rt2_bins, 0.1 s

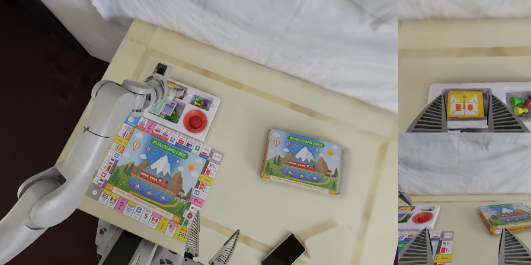R 345 -265 208, 94 -2 -34, -2 -100 1, 119. L 733 80 59, 50 0 -87, 0 -100 -1, 75. Camera 453 -159 878, 18 8 -98, 40 -91 0

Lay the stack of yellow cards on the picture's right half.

0 128 128 128 128 128 128 2 129 129 124 128 128 128 93
